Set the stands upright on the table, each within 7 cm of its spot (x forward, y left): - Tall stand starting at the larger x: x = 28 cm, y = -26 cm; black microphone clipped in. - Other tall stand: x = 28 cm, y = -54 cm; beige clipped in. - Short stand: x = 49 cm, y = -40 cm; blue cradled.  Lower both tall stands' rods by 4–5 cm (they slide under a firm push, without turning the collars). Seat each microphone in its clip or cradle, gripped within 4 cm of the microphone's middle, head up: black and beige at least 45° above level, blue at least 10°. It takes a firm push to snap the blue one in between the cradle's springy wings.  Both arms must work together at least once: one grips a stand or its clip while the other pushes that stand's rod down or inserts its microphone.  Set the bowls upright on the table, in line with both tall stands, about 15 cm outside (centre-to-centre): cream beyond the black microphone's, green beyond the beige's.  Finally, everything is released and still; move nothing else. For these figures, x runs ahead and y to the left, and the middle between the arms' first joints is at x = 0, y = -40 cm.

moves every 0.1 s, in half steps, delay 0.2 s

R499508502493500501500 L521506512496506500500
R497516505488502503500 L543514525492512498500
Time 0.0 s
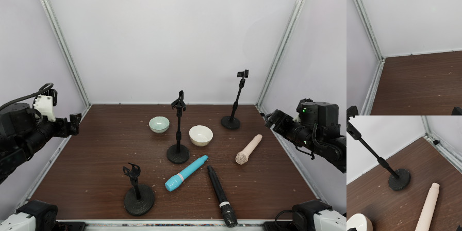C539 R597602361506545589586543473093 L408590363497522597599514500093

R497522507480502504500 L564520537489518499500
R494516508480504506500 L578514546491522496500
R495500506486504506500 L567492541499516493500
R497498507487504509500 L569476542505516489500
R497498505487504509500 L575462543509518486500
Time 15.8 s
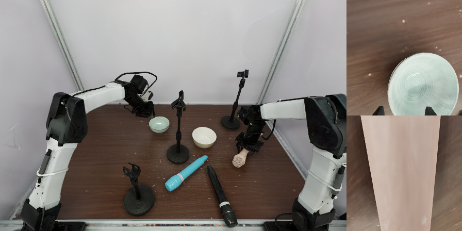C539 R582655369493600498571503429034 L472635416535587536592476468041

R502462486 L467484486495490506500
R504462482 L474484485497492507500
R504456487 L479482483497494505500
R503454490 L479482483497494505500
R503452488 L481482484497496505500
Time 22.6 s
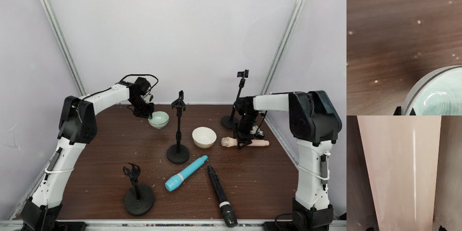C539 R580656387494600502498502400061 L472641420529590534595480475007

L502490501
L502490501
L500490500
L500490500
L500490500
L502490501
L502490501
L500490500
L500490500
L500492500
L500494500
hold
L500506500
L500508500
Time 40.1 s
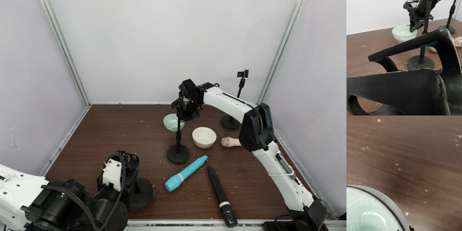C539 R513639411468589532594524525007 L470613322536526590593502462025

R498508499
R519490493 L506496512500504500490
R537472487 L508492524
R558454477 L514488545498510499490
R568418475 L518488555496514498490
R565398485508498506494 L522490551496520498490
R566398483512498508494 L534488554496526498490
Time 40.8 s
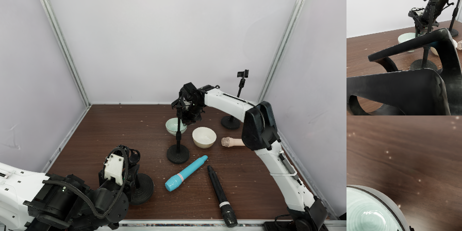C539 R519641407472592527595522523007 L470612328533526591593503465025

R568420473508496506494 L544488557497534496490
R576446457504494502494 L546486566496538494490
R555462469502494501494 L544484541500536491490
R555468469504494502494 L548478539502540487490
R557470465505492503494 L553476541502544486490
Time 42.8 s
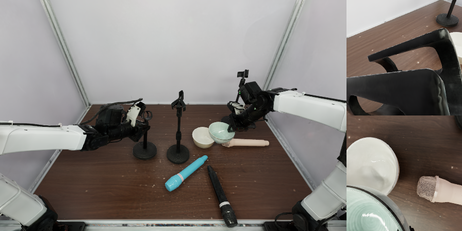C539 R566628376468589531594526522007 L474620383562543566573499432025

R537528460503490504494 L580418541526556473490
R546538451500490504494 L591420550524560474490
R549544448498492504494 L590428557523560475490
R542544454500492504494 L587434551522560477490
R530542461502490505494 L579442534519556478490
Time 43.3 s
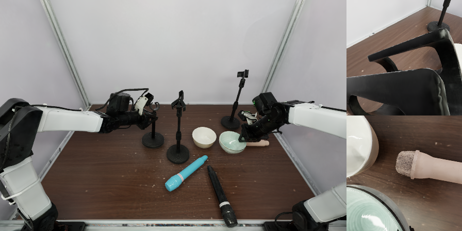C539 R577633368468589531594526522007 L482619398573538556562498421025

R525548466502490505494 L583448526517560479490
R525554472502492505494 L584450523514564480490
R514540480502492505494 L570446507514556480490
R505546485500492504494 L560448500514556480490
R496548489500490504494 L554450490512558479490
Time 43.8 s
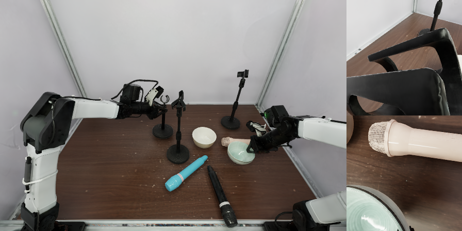C539 R584643361468589531594527521007 L494620412583536543547497412025

R496550494501492503494 L554454493510560478490
R502550496499494497494 L550458493511560477490
R500536500 L534476476510552480490
R502524501 L524488465510546480490
R502518496 L517492459510540480490
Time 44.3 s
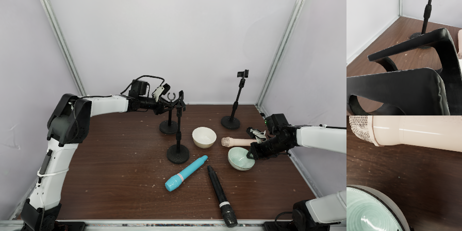C539 R584649361467588533594526524007 L500623418590534529532496405025

R501520489494496499494 L517494459510534480490
R502522487492496498494 L519506465509528482490
R502522486492496498494 L517518470509524486490
R502520486492496498535 L515516469506522487490
R502514487494498499535 L514514467503522488490
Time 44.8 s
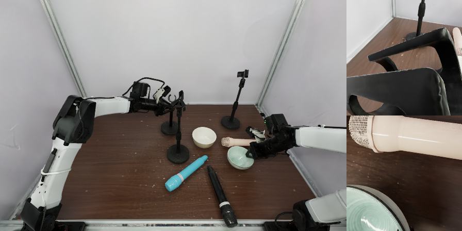C539 R584650362467588534594525525007 L500625418591531526528499404025

R501510489494498499529 L512514466503522490490
R501510489 L512512466500522491490
R503508490 L509512467499522493490
R502504492 L509512467499522493490
R502502492 L509512467499522493490
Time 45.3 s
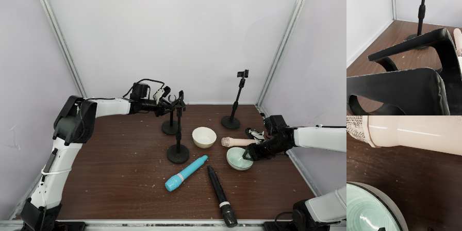C539 R584651362467589533593525526040 L501625418592529526528500404025

R500502491 L509512467496520494490
R499502493 L508510470495518496490
R500502496 L506510474493514497490
L504510478492512498490
R503478495 L504510482492510498540
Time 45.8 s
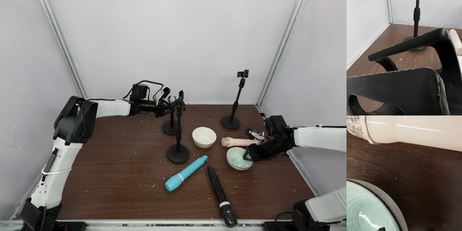C539 R585651361467589531593526525040 L501625417594526522523502403025

R505454494 L502508487493506501540
R502428501 L502508492495502502537
R497400516503498499500 L498504499
R477404544502498496500
R459426553494496495500 L498500504
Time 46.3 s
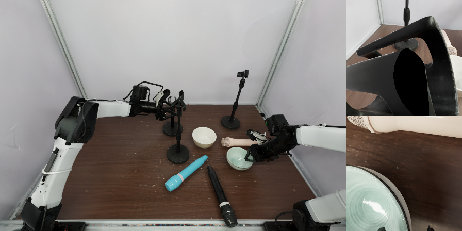C539 R585645359467590529593526524040 L501627414595525516517499401064

R454454549487498494500 L500496504
R448476548484500492500 L481490502
R450478554486502491500 L462484500
R452476554491504491500 L453480497
R449474560493504492500 L438454490504494502500
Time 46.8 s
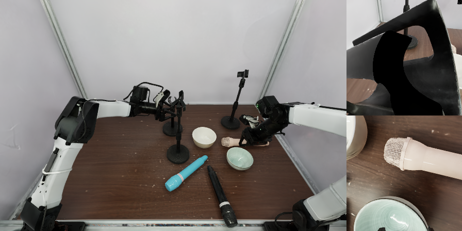C539 R578636369467591523593526527040 L501629413595527516517497402064

R447474559491504491500 L425430486507492503500
R460478547493504492500 L437422488508494502500
R459480544495504491500 L450426469507490508500
R460482536494504490500 L461448448503484517500
R466482535495504491500 L470470443498484519500
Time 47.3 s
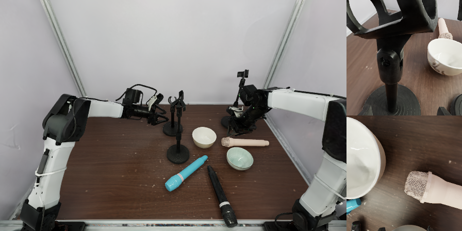C539 R567633381469594516593526527040 L490629410593532518521494402064

R466482535499504493500 L476474440497482521500
R475486524496504494500 L486474436499484521500
R474484525496504494500 L484488422494482526500
R473484529498504495500 L484488417494482526500
R474486523499504493500 L483484421495480524500
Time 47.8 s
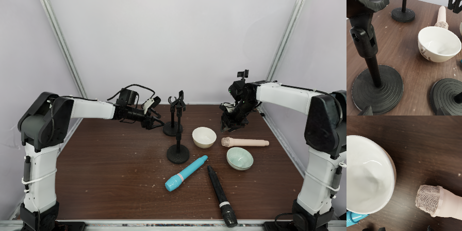C539 R561632386471595513593525527040 L486630397586546522529491405064

R476488517499504493500 L478488421495478524500
R483488512501504494500 L480486450497482516500
R489488510503504495500 L481488451497482516500
R495490506503504495500 L481490447496480518500
R495488506504504495500 L479498428494478522500
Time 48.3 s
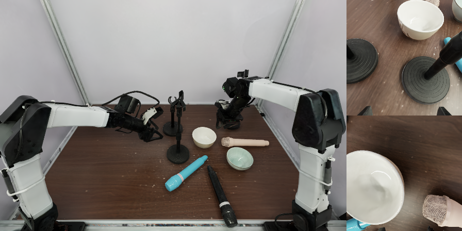C539 R557632390472595510593525526040 L485631379576560524536491407064

R494490508504502495500 L486488442498484514500
R494490508504502495500 L490484446498482514500
R494490508 L491490449496478518500
R497494505 L493500432491476522500
L496496445494482517500
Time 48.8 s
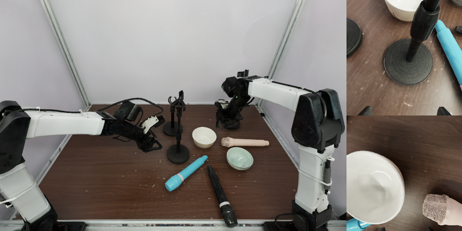C539 R557630390473596512594523526040 L483633365566571525544491410064

L501494447494480517500
L506496450494476522500
L514498443493476523500
L536490440492478525500
L548484455494474526500
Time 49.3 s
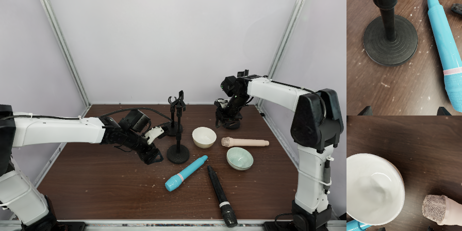C539 R557630391475596512594522525040 L485637351554581523549492413064

L541488480496474522500
L538504485495474524500
L527510491492474525500
L531504495494476522500
L533498496496480518500
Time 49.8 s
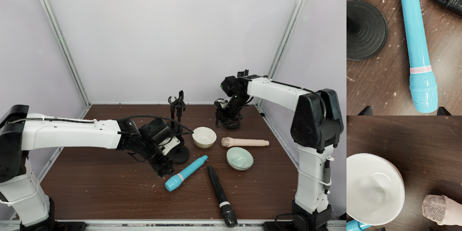C539 R557630391475596512594522525040 L496637340539590521556495417064

L524498496498484514500
L520496501498486513500
L516496503501486512500
L511494505503488508500
L511494505504490506500
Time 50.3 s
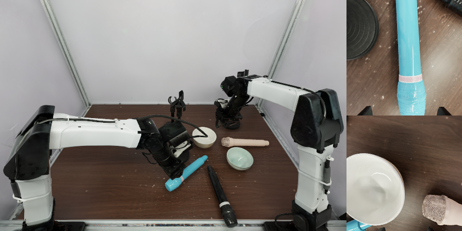C539 R557630391475596512594522525040 L502639338529594519560497420064

L511492505502490505500
L519492507502490505500
L522492506502490505500
L515494505502492505500
L506492505503492504500
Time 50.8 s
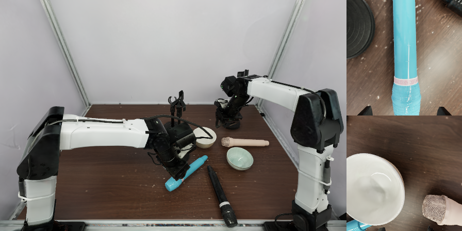C539 R557630391475596512594522525040 L505639337525595518562498422064

L502490510505494503500
L503488512506494501500
L505486513506494501500
L506486512505494498500
L506490510505496498500
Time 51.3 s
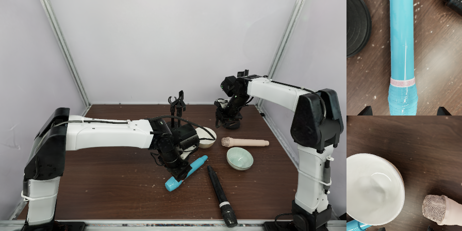C539 R557630391475596512594522525040 L505640336523596518563500423064

L502496505
L501498503
hold
hold
hold
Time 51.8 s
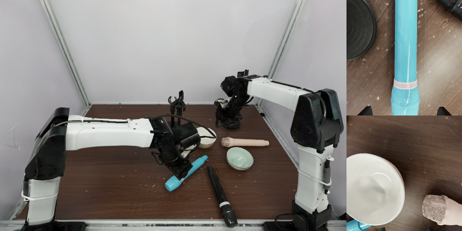C539 R557630391475596512594522525040 L506639337523595521565501424064

R492522507 L511520505
R485542513 L517540510500498500500
R479564516 L524562514
R474578517 L527574517
R475580510 L529566518
R476576508 L524558518501498494500
R480562510 L518550518501498494500
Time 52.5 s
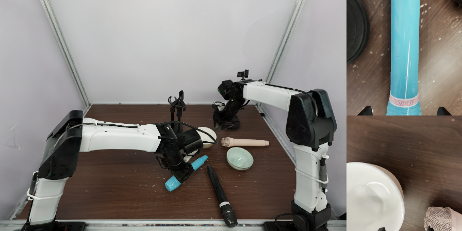C539 R554639393475596511594522525040 L509648339520596520565502424064

R482554509 L514548518
R487538505504502502489 L506538512502500496492
R492528498502502501489 L501528507501500498492
R495518496500502500492 L496520505500500500494
R495514496 L496514505
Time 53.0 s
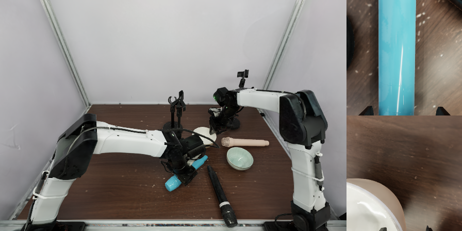C539 R552646395474596512594522525030 L512654340522595521565501424057

R496514494 L496514505
R496514494 L495514506
R496512494 L494514504
R498510495 L492514503
R499504497500500500470 L494508504500500500460
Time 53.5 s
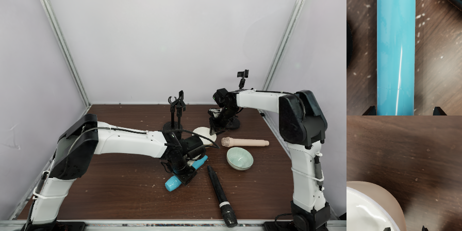C539 R552647395474596513594523525030 L512655340523595521565501424057

R501504498500500500470 L498502504500500500460
R503502499500500500484 L500498504498500499460
R505502498499500497495 L501498503500500500466
R505502498499500497495 L501498503500500500466
R505504498499500497495 L500498500500500500466
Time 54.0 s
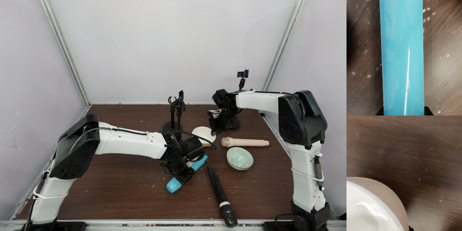C539 R551648394473595513594523525006 L512656340522595521565501424035

R505482498 L500474500
R505462498 L500452500
R505442498 L500430500
R504424502 L502412501
R496428505 L501424498
R490440506504498506495 L496440494
R489456504503498508495 L493456492
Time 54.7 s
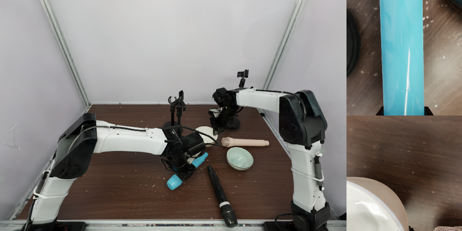C539 R553644394478597511595519524006 L512651341522595521566501425035

R490462502503498508495 L496458494
R488462506505498509495 L500456496
R488462507506498510495 L502456496501502494490
R487462509506498510495 L504456497502502492490
R488466507506498510495 L507460499502502492490
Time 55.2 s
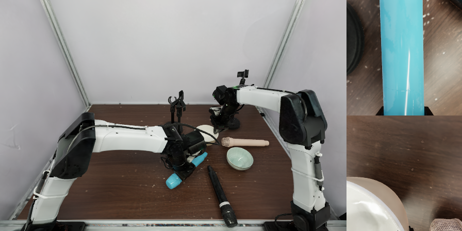C539 R553643393478597510595519524006 L511650341519596520566503425035

R491472505505498509495 L509472500502500492490
R495478502504498506495 L505490498
R496482500 L502508496
R497484501 L500514496
R499488502 L499512497
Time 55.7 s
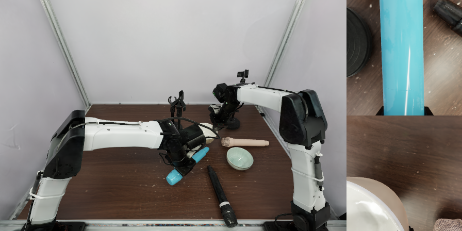C539 R552640394475596511595522524006 L512644341523595521566501425035

R501494503 L499512497
L499512497
L499512497
R500504500 L498512499
R502504501 L498512499
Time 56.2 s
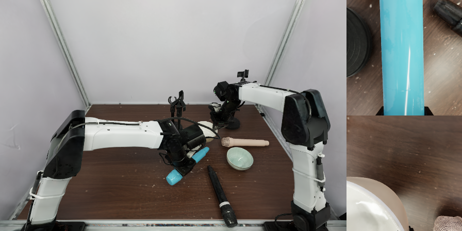C539 R551638394474596512594522525006 L512644341523595521566501425035

R500504500 L498512499
R502504501 L500510500
L503508499
R502504501 L502506501
L500506500
L500506500
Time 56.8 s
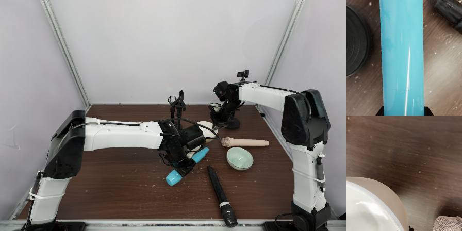C539 R551638394474596512594522525006 L511644341523595521566501425035

L500506500
L500504500
L500504500
L500504500
L500504500
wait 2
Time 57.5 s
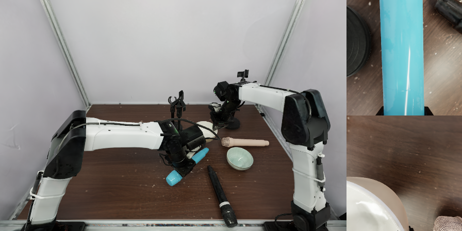C539 R551638394474596512594522525006 L511645341523595521566501425035

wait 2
L485482486495496496490
L468464474491492491490
L450446461486490487490
L447414454487488481490
L457394460491488473490
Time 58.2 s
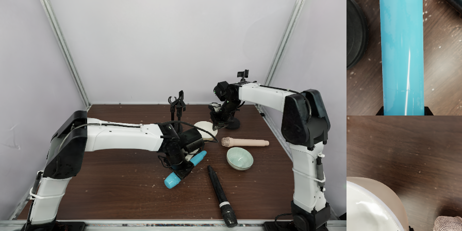C539 R551638394474596512594522525006 L508648339520596518567500426035

R498500486 L456396461489486472490
R499496471498496499495 L447412459485484475490
R499494455 L438422457482484478490
R499488460 L453438469486486482490
R494476448504492502495 L450434478485484480490
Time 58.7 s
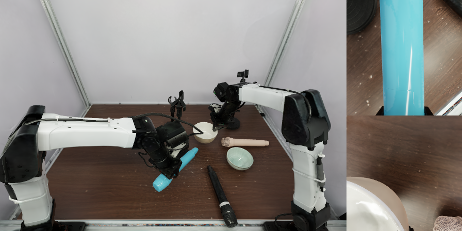C539 R552640392475596510594522525006 L498633330531594512572485432035

R489472439505490503495 L443434479481482480490
R491476427502490501495 L430434480479480479490
R485476415503488499495 L430424489478480476490
R479476414503488499495 L434422495477480474490
R481482411503488499495 L439432497478480476490
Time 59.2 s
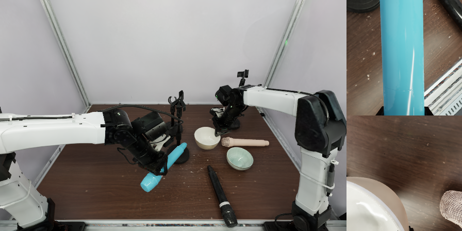C539 R551636381474596510593522530006 L488621328542590508577470443035

R474486412503490499495 L446442507475480477490
R469490416503492499495 L452444512475480477490
R466496424502496496495 L459446516478482476490
R460502425501496498495 L469442527479482474490
R459508425501498498495 L481436535480484473490
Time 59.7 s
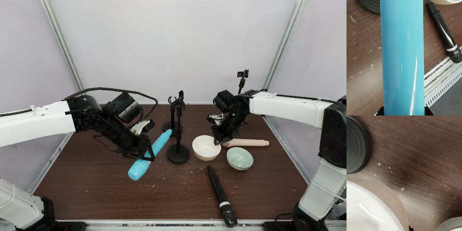C539 R546633365473596509589521540006 L480611333553585506579454459035

R461512428501500498495 L487434540481484471490
R463514433501500498495 L499428553483486470490
R466516441503500499495 L507432559483488470490
R469518445 L512438568482488469490
R480514464503504499495 L511456545485492475490
